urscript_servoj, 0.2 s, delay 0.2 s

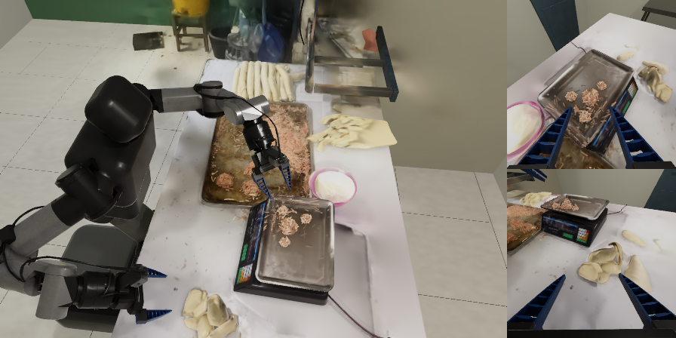R joints 51 -45 -71 -130 65 -65 51, 243 -416 157, 75 30 -59, 38 -93 1, 101. L joints -87 37 -40 -77 -103 -66 -91, 543 -75 230, 45 -62 -64, -81 -58 0, 69. Camera 535 -795 1155, -7 66 -75, 99 10 0
servoj([0.8844, -0.7868, -1.2367, -2.2712, 1.1263, -1.1263, 0.8873]) # right
rq_move(0) # right
servoj([-1.5268, 0.6449, -0.6901, -1.3518, -1.7893, -1.1571, -1.5968]) # left
rq_move(81) # left

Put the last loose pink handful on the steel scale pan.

halt
